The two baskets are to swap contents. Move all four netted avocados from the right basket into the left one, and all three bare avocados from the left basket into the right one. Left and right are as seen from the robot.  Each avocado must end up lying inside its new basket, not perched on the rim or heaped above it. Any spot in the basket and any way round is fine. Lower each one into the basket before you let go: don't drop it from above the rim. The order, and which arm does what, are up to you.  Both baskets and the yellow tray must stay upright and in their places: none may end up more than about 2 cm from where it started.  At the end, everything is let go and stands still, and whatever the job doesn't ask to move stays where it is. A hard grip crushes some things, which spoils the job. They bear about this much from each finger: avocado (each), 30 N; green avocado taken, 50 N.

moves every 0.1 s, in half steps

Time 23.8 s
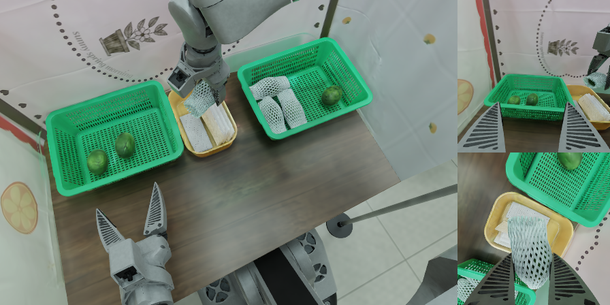C570 R484670357497599517426487566071e564558333 L442654283462537585591497542119e510600135

R430510460503482504500
R428506461503482504500
R425504462503482504500
R425504462505482503500
R426506460505482503500
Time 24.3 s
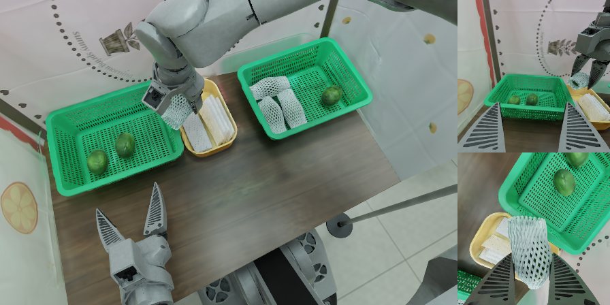C570 R468670350492597521418482554071e553562329 L442654283462537585591497542119e510600135

R425506458505480503500
R426510460504482502500
R425512458503484504500e453538473
R427514459503486504500e454542471
R439536460500488500500
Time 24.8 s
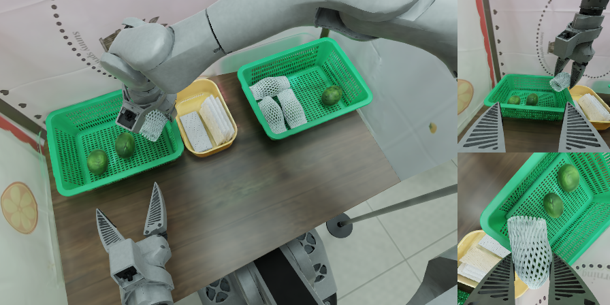C570 R452671344488596525413478543071e543567324 L442654283462537585591497542119e510600135

R441550461500490500500
R446556463500492500500
R465568470
R480576477
R487576481e491572478
